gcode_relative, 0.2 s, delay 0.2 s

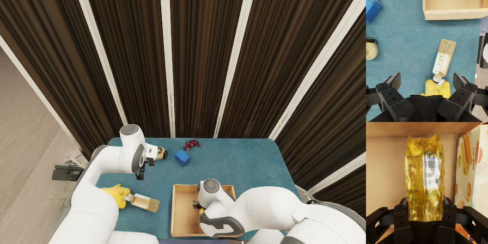R 234 -70 91, 0 1 -100, 4 -100 -1, 46. L 334 259 316, -1 0 -100, -100 -3 1, 85. Camera -52 29 1120, 68 5 -73, 7 -100 0

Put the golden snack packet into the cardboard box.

T1 G91 G1 X0.2 Y-0.2 Z-10.1 A0.0 B0.0 C0.0 S6.1
